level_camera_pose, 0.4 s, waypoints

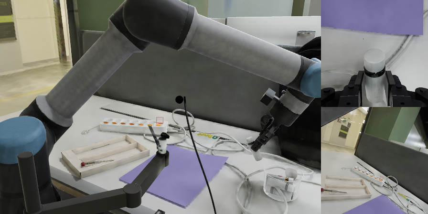R 307 428 877, -46 87 18, 43 4 90, 22. Camera 566, 0 33 94, 100 0 0
R577607469454587518543504590022

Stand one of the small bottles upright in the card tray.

R534613501440576525538499592000
